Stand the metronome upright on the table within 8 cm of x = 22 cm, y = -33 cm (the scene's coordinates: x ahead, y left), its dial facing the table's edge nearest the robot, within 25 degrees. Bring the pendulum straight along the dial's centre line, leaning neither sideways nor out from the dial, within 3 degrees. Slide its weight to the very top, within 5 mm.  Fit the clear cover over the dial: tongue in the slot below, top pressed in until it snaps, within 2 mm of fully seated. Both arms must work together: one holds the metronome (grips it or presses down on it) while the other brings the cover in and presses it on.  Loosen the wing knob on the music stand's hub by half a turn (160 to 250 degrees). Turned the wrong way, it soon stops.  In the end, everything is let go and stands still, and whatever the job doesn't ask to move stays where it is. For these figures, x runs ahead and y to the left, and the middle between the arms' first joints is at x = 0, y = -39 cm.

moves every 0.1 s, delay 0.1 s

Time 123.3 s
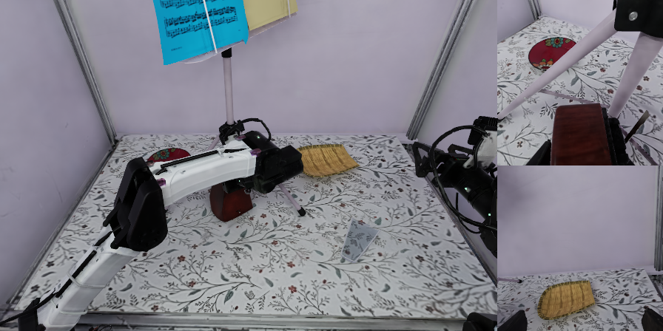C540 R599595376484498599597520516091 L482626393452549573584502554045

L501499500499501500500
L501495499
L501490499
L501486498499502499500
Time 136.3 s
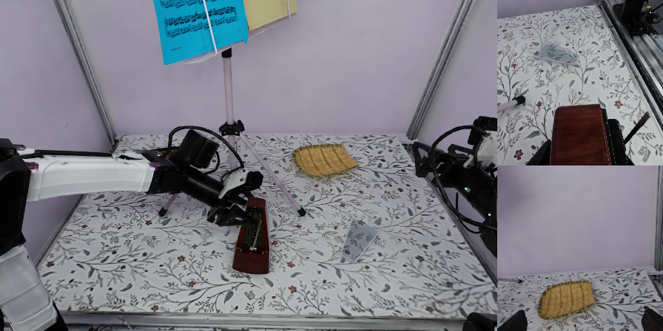C540 R599595376484498599597520516091 L502626351584554488483505402045

L508512483491513491500
L508512483491512492500
L507512483492512492500
L506511483492511493500
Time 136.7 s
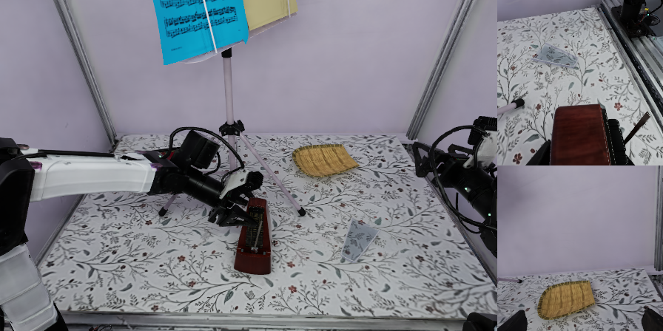C540 R599595376484498599597520516091 L504626351585551486481506402045

L503510483492510495500
L501509484492508497500
L498509486492506499500
L497508487493505501500
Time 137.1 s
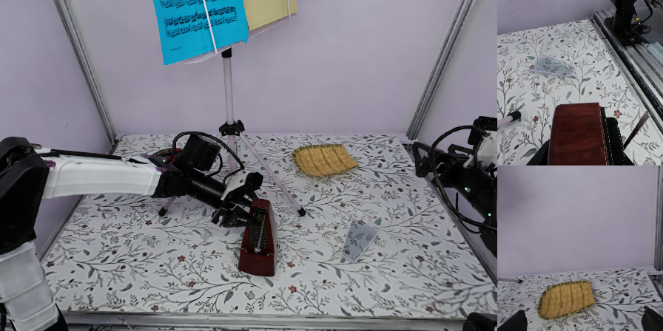C540 R599595376484498599597520516091 L505626351588545481476506403045

L496508488493503503500
L496509490494502504500
L496508492494501504500
L496507494495500504500
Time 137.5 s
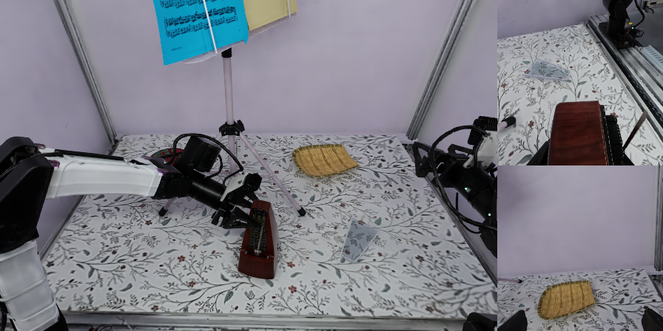C540 R599595376484498599597520516091 L505626349588543478473505404045

L497507495496500504500
L497507495496500504500
L497507496496500504500
L497506496496499504500
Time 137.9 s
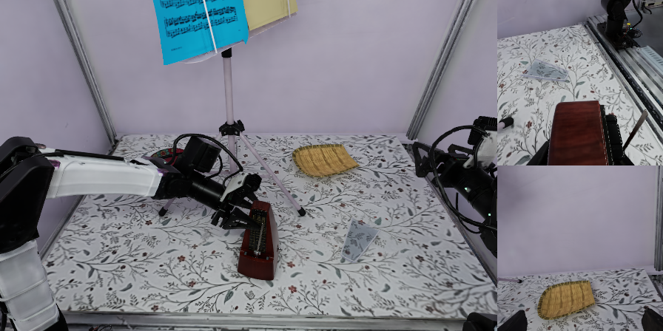C540 R599595376484498599597520516091 L505626349588543477473505404045

L497506496496499504500
L497506496497499504500
L497506497497499504500
L497506497497499504500
L497506497497499504500
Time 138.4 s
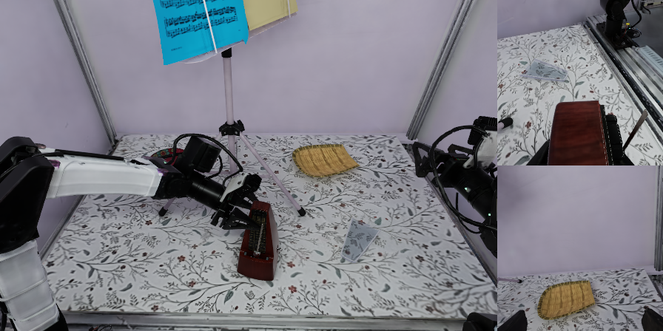C540 R599595376484498599597520516091 L505626349587543477472505404045

L497506497497499504500
L497506497497499503500
L497506498497499503500
L497506497497499503500
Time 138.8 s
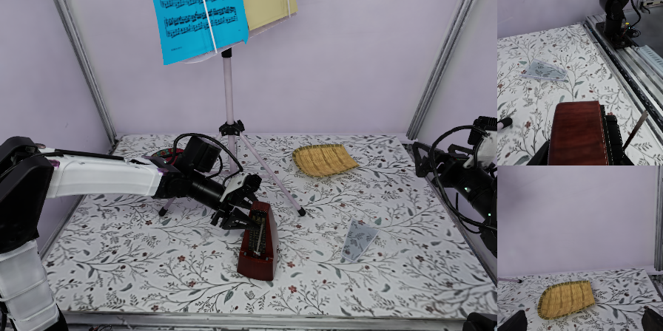C540 R599595376484498599597520516091 L505626349587543477472505404045

L497506497497499503500
L497506497497499503500
L497506497497499503500
L497506498497499503500
L497506498497499503500
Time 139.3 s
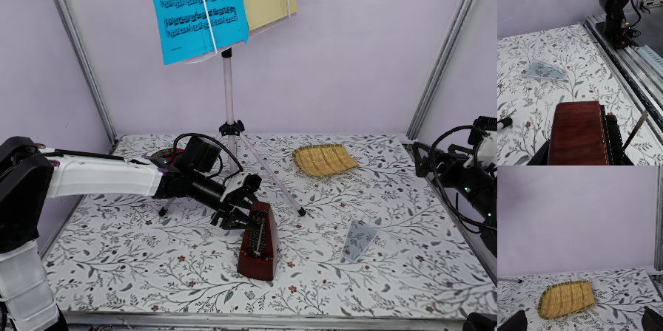C540 R599595376484498599597520516091 L505626349587543477472505404045

L498506498497499503500
L498506498497499503500
L497506498497499503500
L497506498497499503500
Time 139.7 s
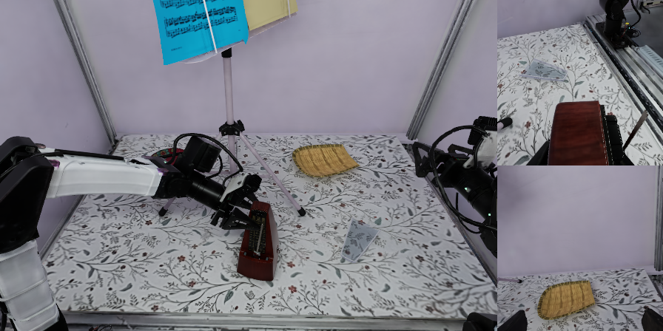C540 R599595376484498599597520516091 L505626349587543477472505404045

L498506497497499503500
L498506497497499503500
L497506498497499503500
L497506498497499503500
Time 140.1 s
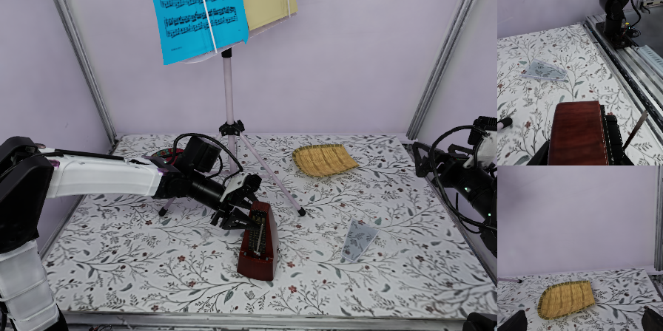C540 R599595376484498599597520516091 L505626349587543477472505404045

L498506498497499503500
L497506498497499503500
L497506498497499503500
L497506498497499503500
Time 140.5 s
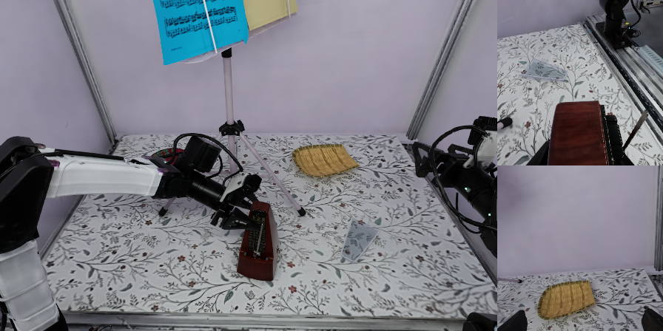C540 R599595376484498599597520516091 L505626349587543477472505404045

L497506498497499503500
L498506497497499503500
L497506498497499503500
L498506498497499503500
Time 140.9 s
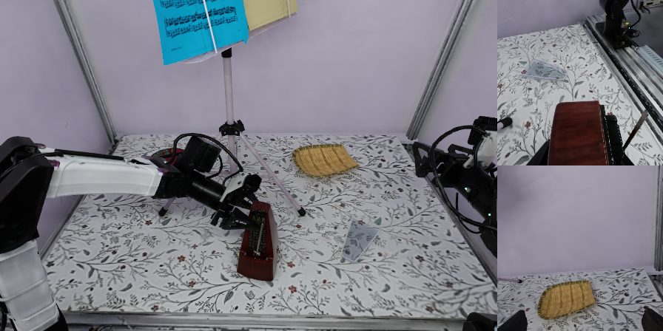C540 R599595376484498599597520516091 L505626349587543477472505404045

L498506498497499503500
L497506498497499503500
L497506498497499503500
L498506498497499503500
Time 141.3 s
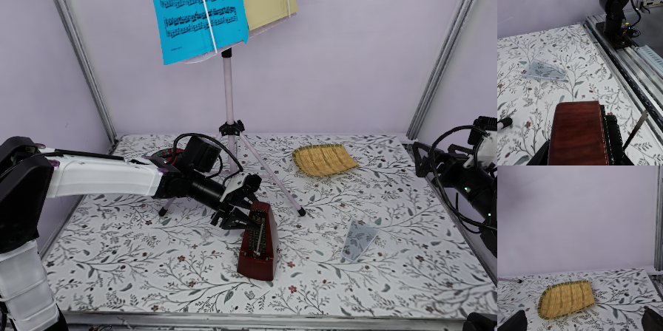C540 R599595376484498599597520516091 L505626349587543477472505404045

L498506498497499503500
L497506498497499503500
L497506498497499503500
L498506497497499503500
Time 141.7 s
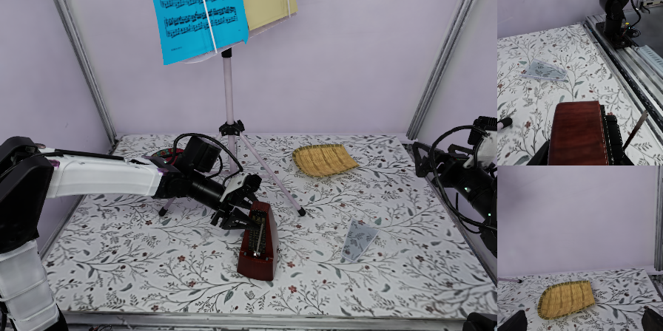C540 R599595376484498599597520516091 L505626349587543477472505404045

L498506498497499503500
L497506498497499503500
L497506498497499503500
L498506497497499503500
L498506498497499503500
L497506498497499503500
L497506498497499503500
L498506497497499503500
L498506498497499503500
L497506498497499503500
L497506498497499503500
L498506498497499503500
L498506498497499503500
L498506498497499503500
L497506498497499503500
L497506498497499503500
L498506498497499503500
L498506498497499503500
L498506498497499503500
L497506498497499503500
L498506498497499503500
L498506498497499503500
L498506498497499503500
L497506498497499503500
L497506498497499503500
L498506498497499503500
L498506498497499503500
L497506498497499503500
L498506498497499503500
L498506498497499503500
L497506498497499503500
L498506498497499503500
L498506497497499503500
L498506498497499503500
L497506498497499503500
L498506498497499503500
L498506498497499503500
L497506498497499503500
L498506498497499503500
L498506498497499503517
L497506498497499503517
L499504499498499502512
L503495504502499498500
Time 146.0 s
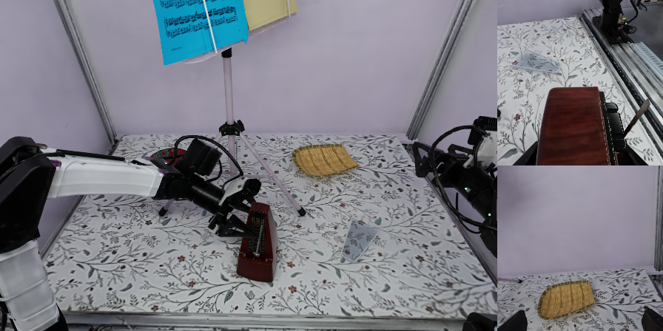C540 R599595376484498599597520516091 L503630346584547473472496404061

L506490507505499496500
L507488508506499495500
L494482512506499495500
L480476514506499495500
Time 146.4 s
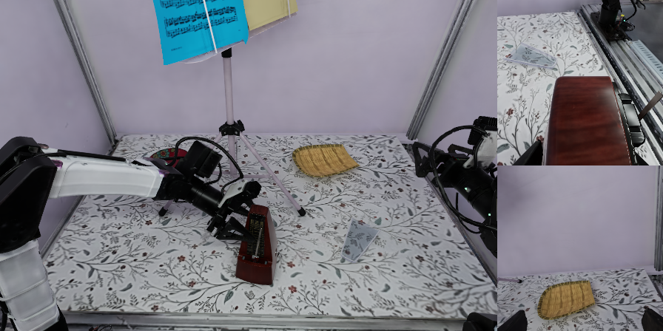C540 R599595376484498599597520516091 L503631346584548473472494404061

L467470517506499495500
L471469515506500494500
L473465510508496492500
L478462505510493491500
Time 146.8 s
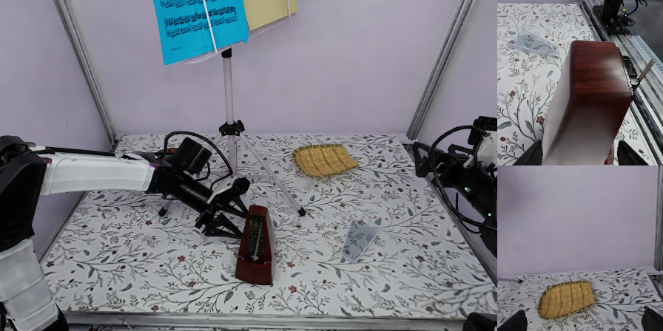C540 R599595376484498599597520516091 L495631348582551474476489404061

L482463499512486490500
L489461503514479490500
L495465507515473490500
L501465511516471490500
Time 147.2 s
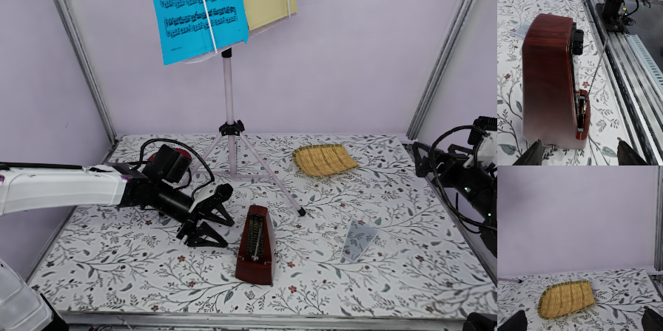C540 R599595376484498599597520516091 L486630341584553485490487401061

L504464511516470489500
L503463514516468489500
L503461516516467488500
L504460516515466488500
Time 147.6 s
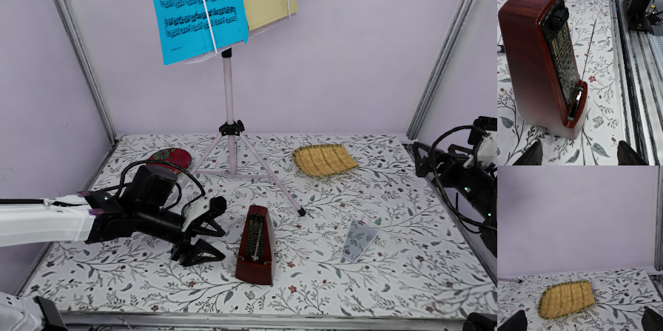C540 R599595376484498599597520516091 L484631335582556506513491401061

L506460517515465488500
L506461517514464487500
L508461517514463486500
L508461518513462486500
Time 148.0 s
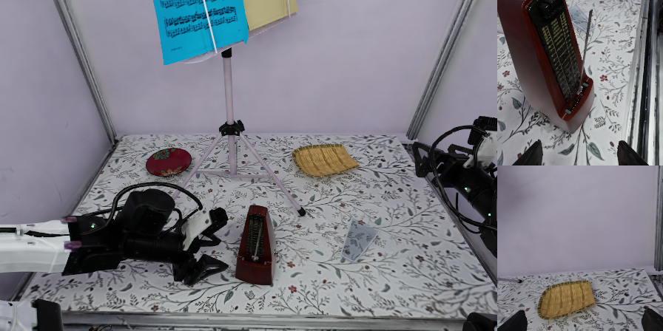C540 R599595376484498599597520516091 L484633330576559528536498407061

L510460519513462485500
L512460519512461484500
L515462519512460483495
L519459518511460482495
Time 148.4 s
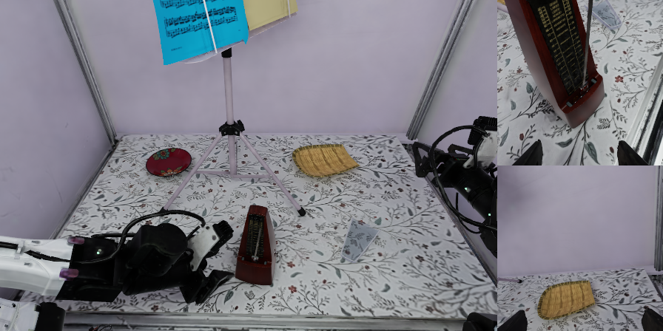C540 R599595376484498599597520516091 L486635327563559551559507419060

L520458516511461481494
L519460515510461482500
L513462515508469483500
L510466514508471484500
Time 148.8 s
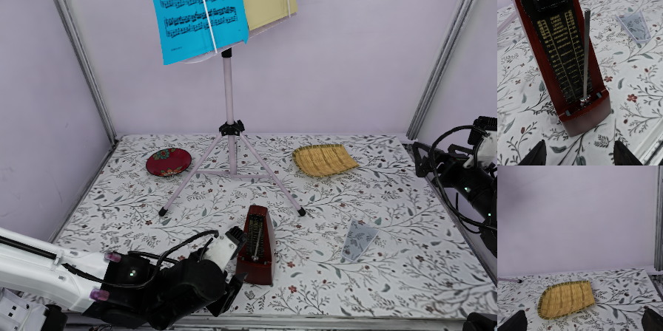C540 R599595376484498599597520516091 L492634326548553570578511439055

L508468512507473484500
L512470509507475485500
L510472507506481486500
L507473508506483487495
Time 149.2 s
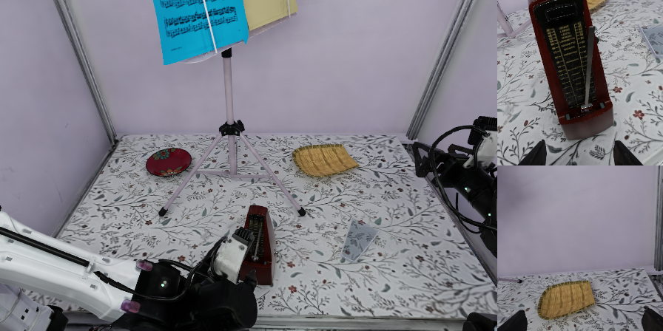C540 R599595376484498599597520516091 L494634326536551578587510453055

L506473509507483487495
L512473506507483487500
L513475505507483488500
L510476505507484488500
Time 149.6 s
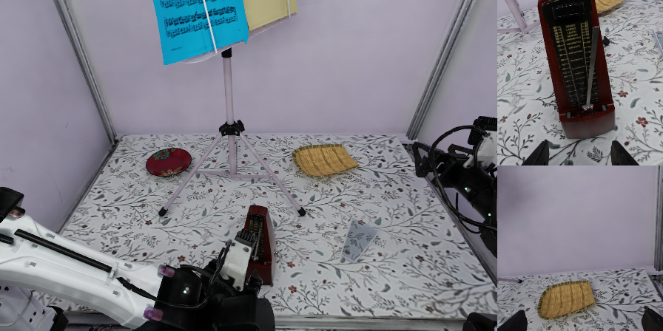C540 R599595376484498599597520516091 L495634325527550583593510464050

L507475507507488488500
L504474509507491489500
L505473509507494489500
L509473509507495489500
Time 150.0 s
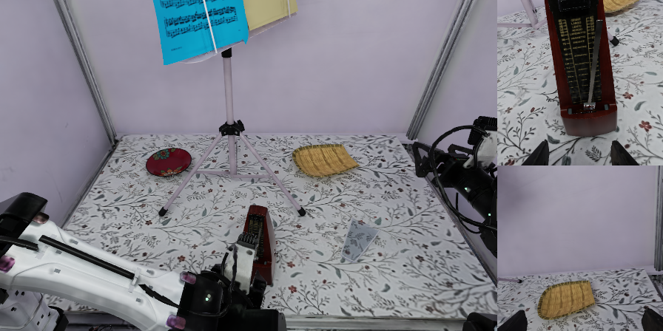C540 R599595376484498599597520516091 L494634324519549585596510472050

L511473508506496488500
L510476508506497490500
L506484506505498493500
L504489504503499495500
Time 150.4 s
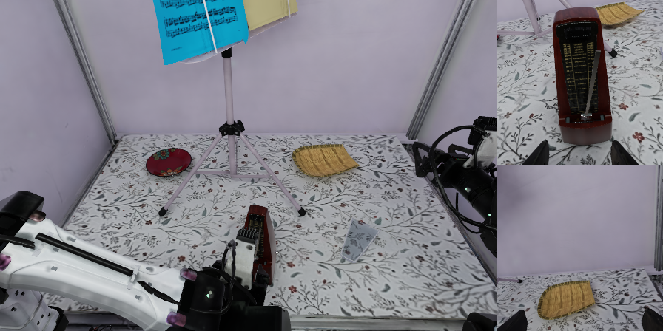C540 R599595376484498599597520516091 L496629325521544588597505475050

L503492502501500496500
L502495501
L501496501
L500497501
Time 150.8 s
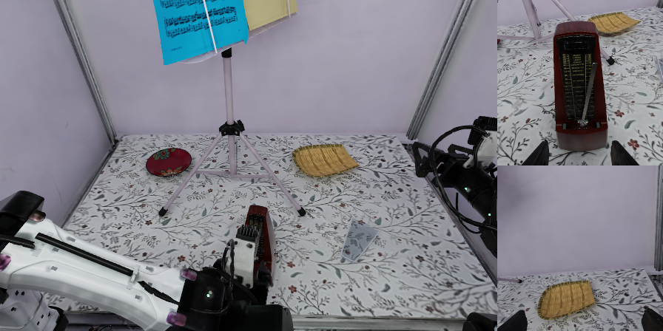C540 R599595376484498599597520516091 L497628326522542588597502475050

L499497501
L498498501
hold
L499502501
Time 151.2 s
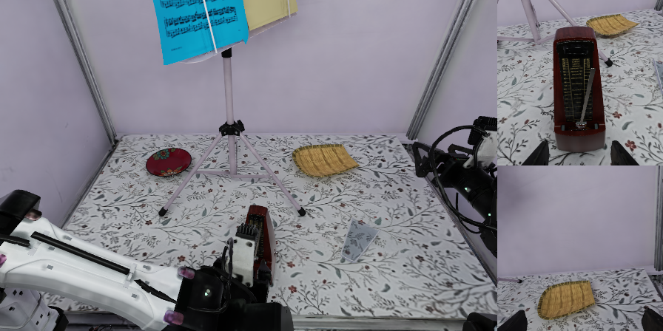C540 R599595376484498599597520516091 L497627326523541588597501475050

L499503501
L499504500
L499504500
L499504499
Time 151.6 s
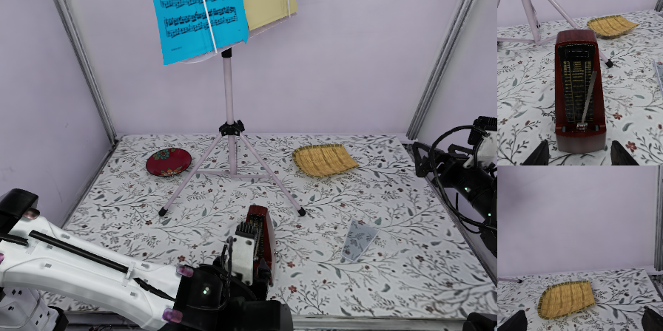C540 R599595376484498599597520516091 L497627326522541588597501475050

L499504499
L499504499
L499503499
L499503499
L499503499
L499503499
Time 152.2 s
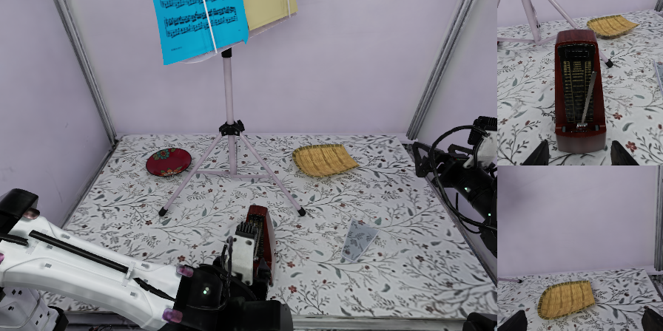C540 R599595376484498599597520516091 L497627326522541588597501475050

L499503499
L499503500
L499502500
hold
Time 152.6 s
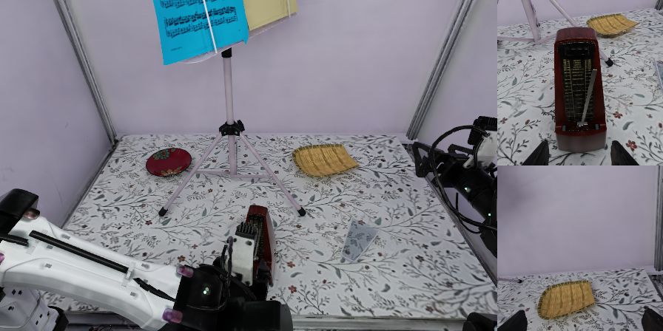C540 R599595376484498599597520516091 L497627326522542588597501475050

hold
hold
hold
hold
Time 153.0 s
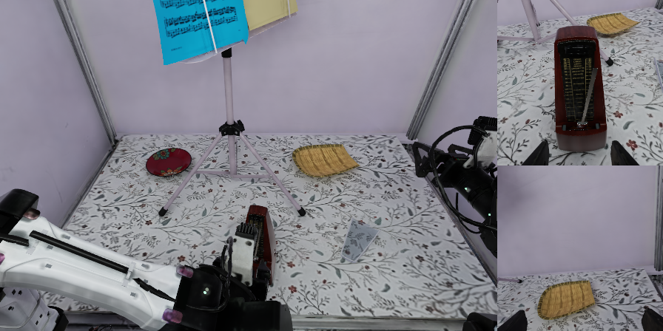C540 R599595376484498599597520516091 L497627326522542588597501475050

hold
hold
hold
hold
